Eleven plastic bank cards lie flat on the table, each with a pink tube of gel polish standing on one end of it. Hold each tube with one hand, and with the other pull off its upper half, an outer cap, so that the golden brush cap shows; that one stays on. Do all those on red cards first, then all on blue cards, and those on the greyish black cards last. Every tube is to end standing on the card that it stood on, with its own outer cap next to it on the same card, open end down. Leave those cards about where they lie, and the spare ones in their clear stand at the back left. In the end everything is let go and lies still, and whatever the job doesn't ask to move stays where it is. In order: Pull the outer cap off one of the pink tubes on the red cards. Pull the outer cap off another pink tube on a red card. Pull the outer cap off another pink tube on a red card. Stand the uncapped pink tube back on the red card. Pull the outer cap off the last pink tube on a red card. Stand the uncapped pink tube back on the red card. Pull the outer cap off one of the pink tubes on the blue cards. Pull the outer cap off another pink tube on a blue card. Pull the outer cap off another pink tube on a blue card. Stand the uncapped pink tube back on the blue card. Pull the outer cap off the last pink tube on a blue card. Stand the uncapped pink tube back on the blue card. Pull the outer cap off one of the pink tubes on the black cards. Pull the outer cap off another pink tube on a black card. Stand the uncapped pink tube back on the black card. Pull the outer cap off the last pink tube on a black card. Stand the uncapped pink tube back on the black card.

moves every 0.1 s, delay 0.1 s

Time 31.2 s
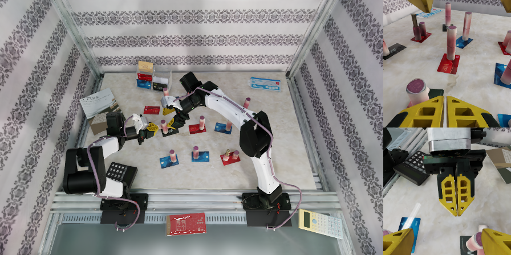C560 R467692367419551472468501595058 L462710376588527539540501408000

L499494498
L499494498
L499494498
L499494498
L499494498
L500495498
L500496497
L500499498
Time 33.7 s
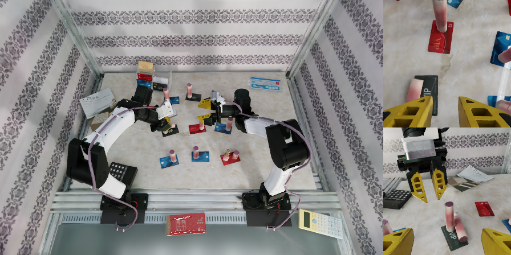C560 R502689378400505507507505600058 L475709378554582520529503404024

R508478499507501506500 L491533513487505545515
R504482497506500504500 L487536513488505545508
R503484498505500503500 L483538513489506543506
R503487498504500502500 L480539514490506542500
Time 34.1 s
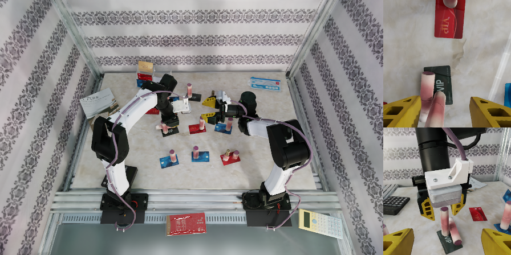C560 R505687378400499510510503599058 L477716386522597510522505403042

R503488498504500501500 L478538513491506537500
R503489498503500501500 L476537511492505533500
R503489498503500501500 L476532508494504526500
R502490498503500501500 L479529507495504522500
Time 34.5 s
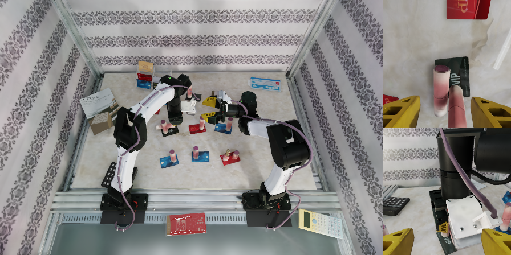C560 R505686378400499510510502600058 L473726393492600504516506401043

R501492498 L485522502495503515500
R500496499 L491518500496503510500
L493516497495502508500
L493514496496502507500
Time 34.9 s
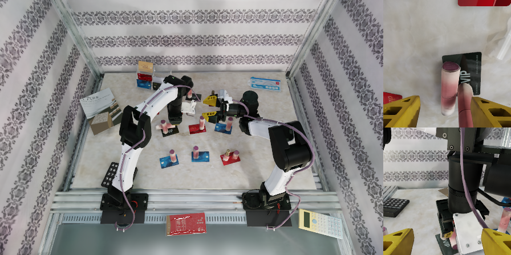C560 R505683378400498510510499600058 L471728394486599504515506401043

L493514496496502507500
L493515496495502507500
L493515496495502507500
L493515496495502507500
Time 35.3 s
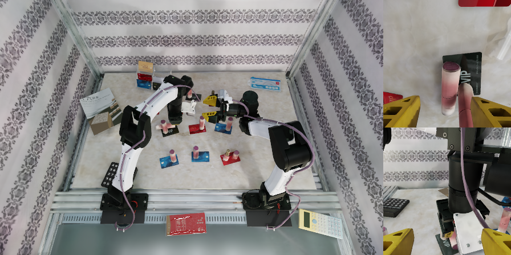C560 R505683378400498510510499600058 L472728394486599504515506401043

L493513495496502507500
L495508496497502505500
L497502497499501503500
L499500498
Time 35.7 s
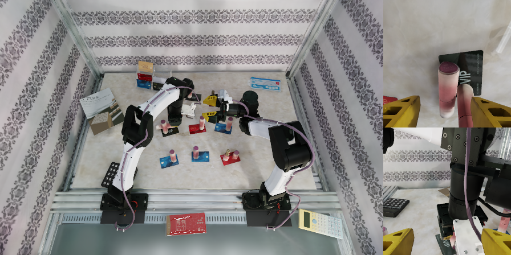C560 R505683378400498510510499600058 L470731393481598501513504401043

hold
hold
hold
hold
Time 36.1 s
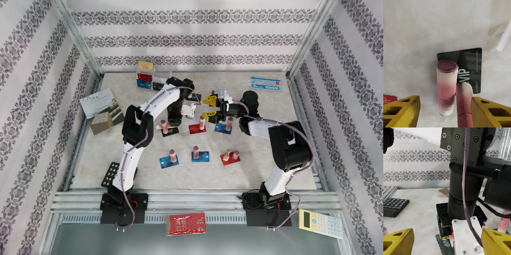C560 R505683378400498510510499600058 L469731393479598501513504401043

L499508501500500502500
L497516502501499505500
L496521502501499507500
L495523502501499508500
L494524502501498508500
L494524502501497508500
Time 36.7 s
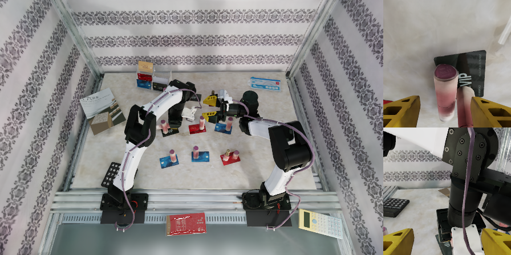C560 R505683378400498510510499600058 L468736393473596500511503401043

L494522501501497507500
L494521501500498507500
L496515500501498504500
L498510500
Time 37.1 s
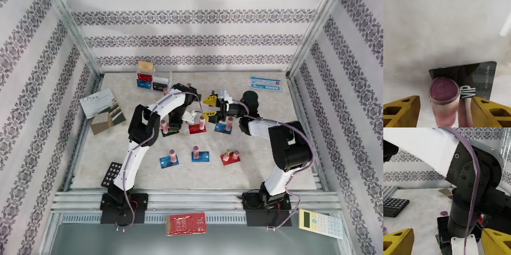C560 R505683378400498510510499600058 L466741392466594498510502400043

L499505501501497500500
L500504502502497500500
L500504502502497500500
L500504502502497500500
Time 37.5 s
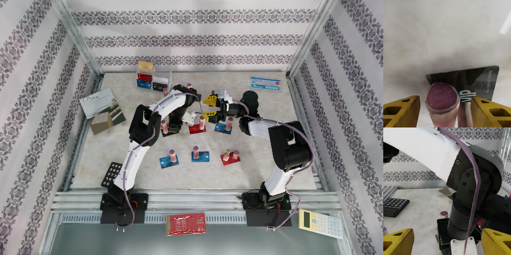C560 R505683378400498510510499600058 L465742392465593498510501400043

L500504501
L500504501
L499503500
L499502500
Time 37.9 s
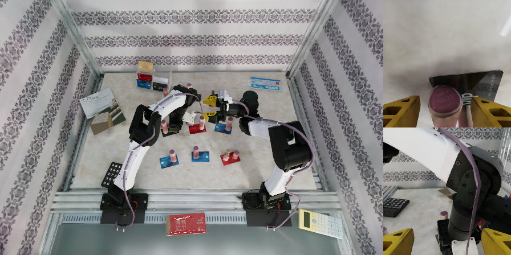C560 R505683378400498510510499600058 L466743392465594499512503401043

hold
hold
hold
hold
L500500499499501500460
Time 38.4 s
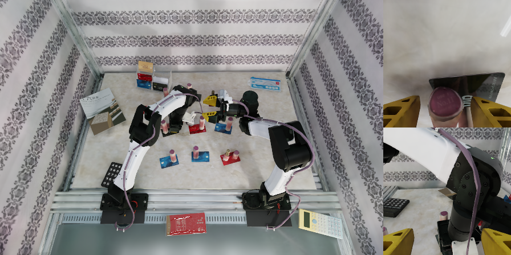C560 R505683378400498510510499600058 L465743392465594499512503401043

L500500499499501500460
L500500500499501500477
L500500500499500500477
L500500500500500500477
L496492501497501501490
L492485503495501501490
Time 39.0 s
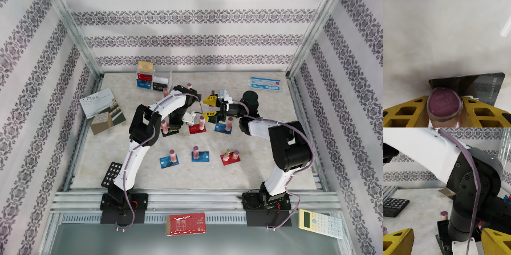C560 R505683378400498510510499600058 L465743392465593499512503401024

L499477512495502493490
L507469519495503484490
R494501507500501500500 L515458529500503468490
R489502514499502500500 L523451532505504455490
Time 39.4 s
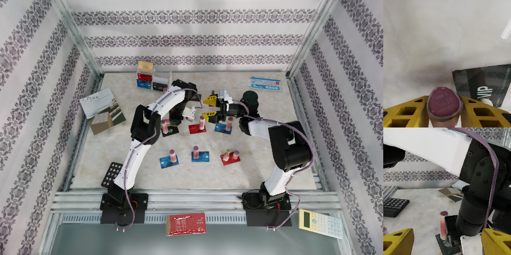C560 R505683378400498510510499600058 L467739399471596499511503401024

R482505525498502499500 L521440519506503451490
R475505535498503499500 L523420515510502449490
R466505545498504499500 L525401511515502446490
R461509551498504499500 L527395510519501444490
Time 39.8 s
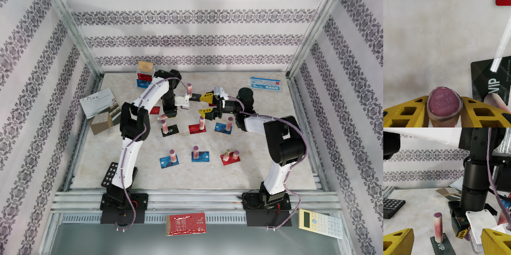C560 R501685384400498509509500600058 L469731404508600498516496401024

R458509549499504499500 L526400505518501443490
R458509544500504500500 L525404505518500443490
R461508528500503500500 L523406505519501443490
R464508516501502500500 L522404504520501444490
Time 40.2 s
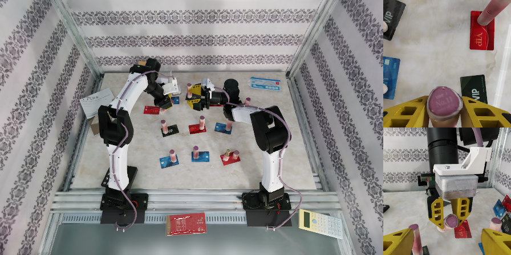C560 R488687398401497510510500600058 L474710405551586508521497402024

R476506506 L519403503521502447490
R486504504500501499500 L516403502521503451490
R494502506 L514415500519504459490
R497501508 L512427497517505465490
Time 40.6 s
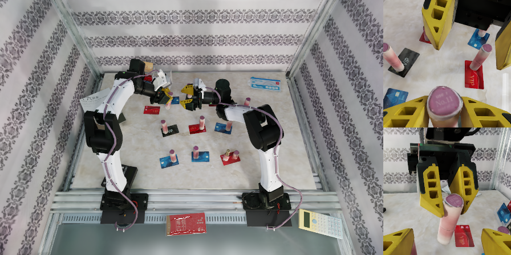C560 R481689398400497508508500600058 L477695407580558519526495404024

R497501508 L509444497514504476490
R497500508 L506456497512502485490
R498501507 L504457497512502490490
R498503504 L503457495512503491490
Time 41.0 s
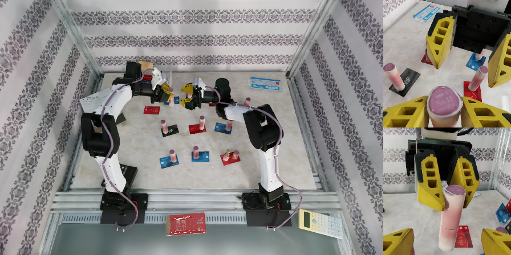C560 R481688399400498509509500600058 L480691409587544522528492404024

R499504502 L503455494512504492490
R499502501 L502456493512504492490
L503456493512504492490
L503456493512504492490
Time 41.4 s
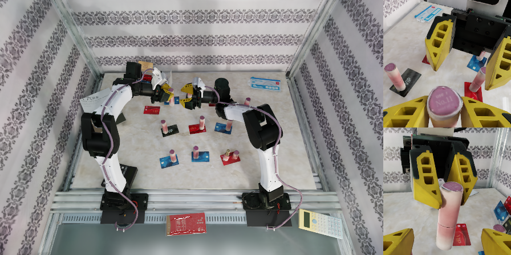C560 R481690400401499511511500599058 L480691409587543522528493404024

L502460493511504493490
L502469494509503494490
L501483496505502496490
L501495499
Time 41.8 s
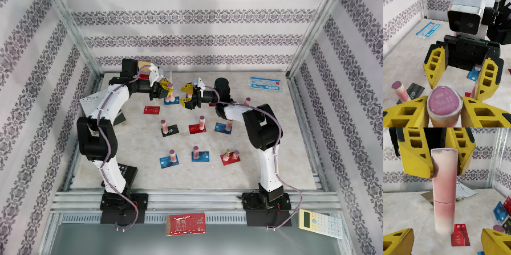C560 R481689400401498511511500599058 L480680408590536524525501403024

L500504500
L500507501
L499507501
L499506501
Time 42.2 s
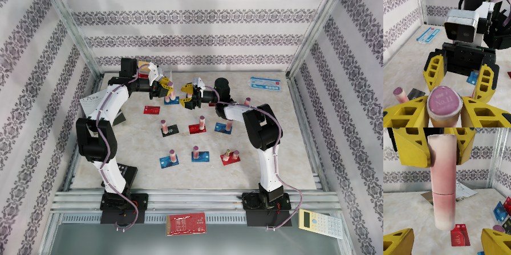C560 R481689400401498511511500599058 L481678407591534524524502403024

L499505501
L500505501
L500504501
L500504501
L500504501
L500504501
R491502500 L500503501
R482504501 L500503501
R469506502 L500503501
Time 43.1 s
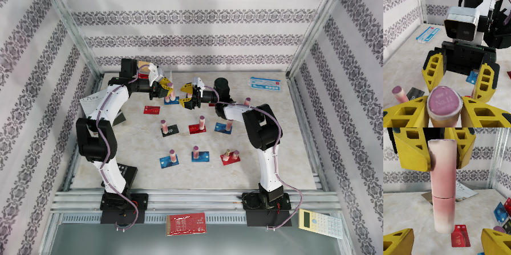C560 R479689400401498510510499600058 L481678407591534523524501403024

R462509502 L500503501
R470508503 L500502501
R481506504498502499500 L500502501
R494505506498503499500 L500502501
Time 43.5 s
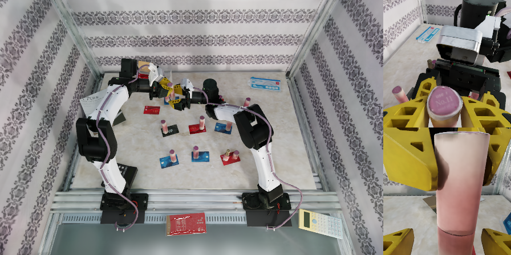C560 R468690398400497507507497600058 L481678407591534523524501403024

R500505507498503499500 L500502501
R502506507498503499500 L500502501
R503506507498502499500 L500502501
R503506506498502499500 L500502501
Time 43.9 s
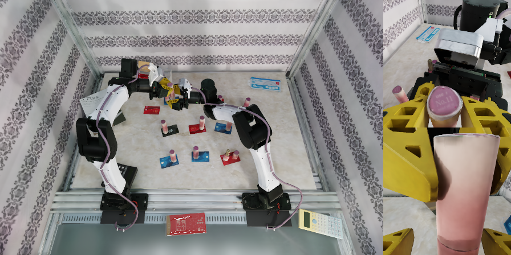C560 R466690399400497507508497600058 L481679407591534524525501403024

R503506506498502499500
R502505504498502499460
R501504503498501499460
R501503502499501499462
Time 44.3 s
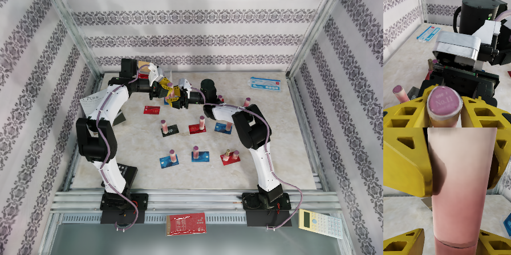C560 R466691400400497509509498600032 L481679407591534524525501403024

R501502500499500500478
R500501499500500500478
R500500499500500500479
R501507499498500499490 L501493500503501499490
R501513498496500498490 L501486500505502499490
R501521497494500497490 L501478500507502498490
R502529497492500495490 L502471500510503497490
R502534497491500495490 L503464499511503497490
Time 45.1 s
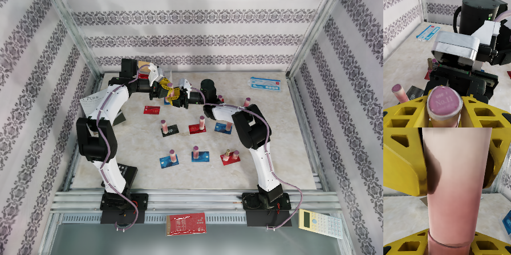C560 R466691400400498509509498600023 L480679407591535524525500403024

R501540497489500494490 L503458498513504496490
R502542497488500493490 L503453496512504496490
R502544497488500493490 L503450494511504496490
R502533496490500494490 L503455493507504496490
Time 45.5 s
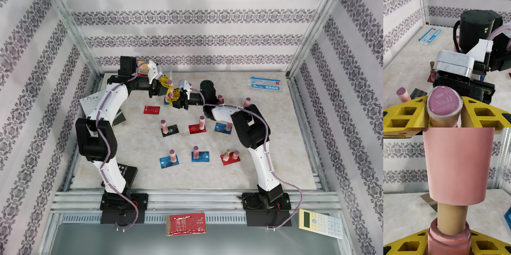C560 R466696400400501509510503600023 L480674409591533525525504403024

R502516495495499497490 L503464492503504497490
R502505496 L496472488502505497490
R502503496 L489478484501506497490
R501496496504499502490 L476502487498505497490
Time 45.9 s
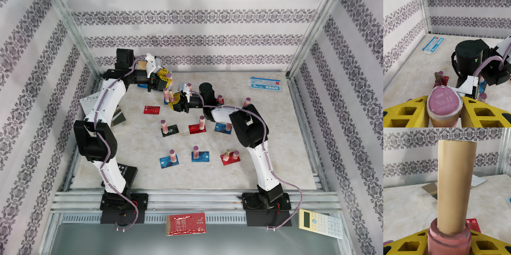C560 R466702400401505509510508599023 L480665409592531525524508403024

R501489496510499504490 L464519493496503497490
R501484496514499506490 L461541505498501498490
R501478496517499508490 L463560515500501499490
R501483496512499507490 L469576518499501499490
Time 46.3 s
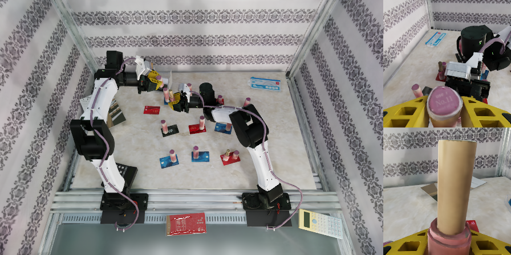C560 R466701400401503510510505599023 L468672410591532527526506404024

R501489496506499505490 L473580521500501500490
R502494496503499503490 L475579520503501500490
R502497496502499502490 L476577521505501501490
R502497495502499502490 L480574518506501501490
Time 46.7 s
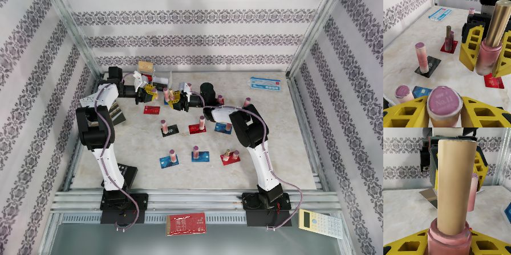C560 R466699400400500510510500600023 L458702417590536526529499404024

R502496495502499502490 L483572515505501500490
R501496496502499502490 L491560508504501499490
R501495496502499503490 L496550504504501499490
R501494496502499503490 L499527501504501499490
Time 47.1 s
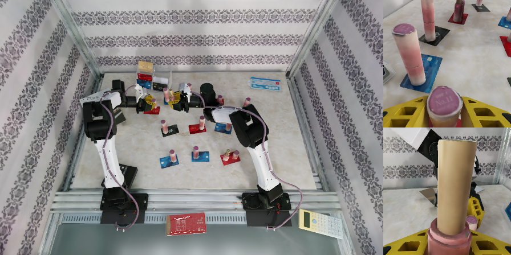C560 R466699400400500510510500600023 L453726421589537526529497404024

R501495497 L500510500504502499490
R500496498 L500500500503501499490
R500497499 L500498499503501498490
hold
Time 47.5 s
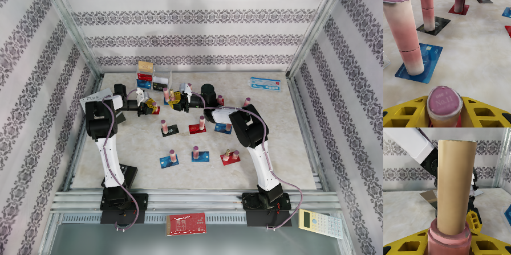C560 R467698400400498510510499600023 L453731421589537527529499404024

L500499498
L501499497
L501498497
L501504498
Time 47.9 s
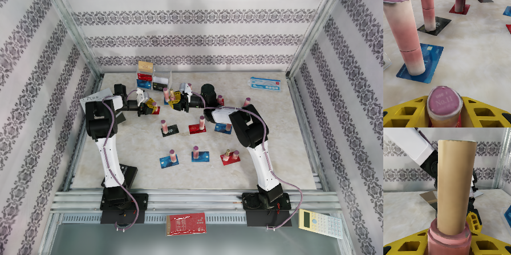C560 R467698400401497510510499600023 L453732421589536527529500404024

L500509499
L500509500
L500508499
L500505499
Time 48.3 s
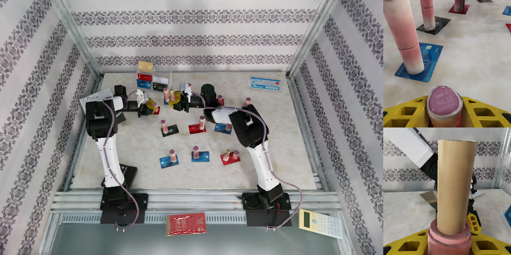C560 R467698400400497510510499600023 L453733421590535527529501404024

L501503499
L501503499
L500503499
L501503499
